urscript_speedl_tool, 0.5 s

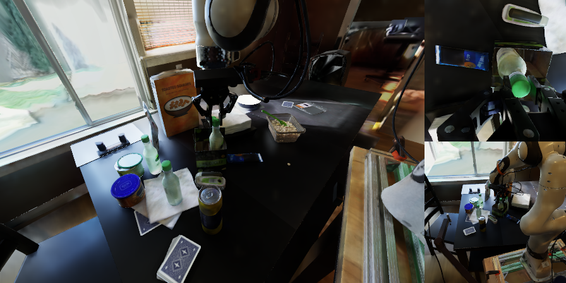R 1 262 454, 0 100 0, -98 0 -18, 25. Camera 467, -2 60 80, 100 4 0

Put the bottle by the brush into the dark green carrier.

speedl(in_tool([0.001, 0.000, 0.029, 0.00, 0.00, 0.00]), a=5)
rq_move(255)
